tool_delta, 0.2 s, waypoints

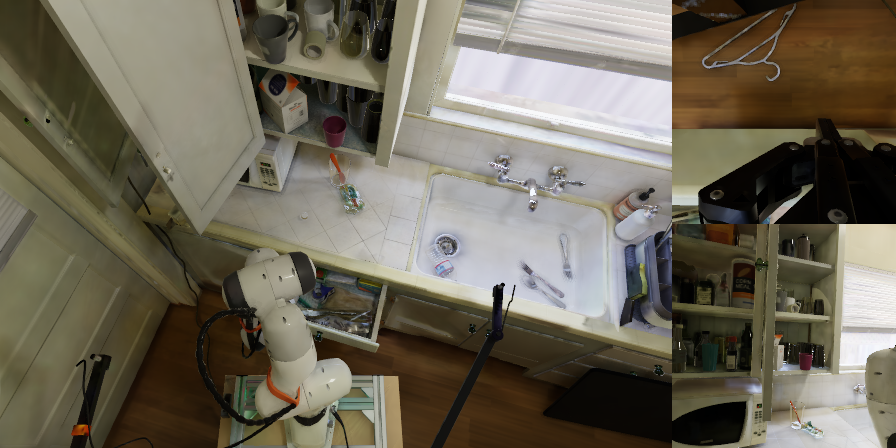R -230 1617 402, -2 100 -9, -96 1 28, 0. Camera 1507, 0 89 46, 100 0 0

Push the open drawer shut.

R473503506500500498501
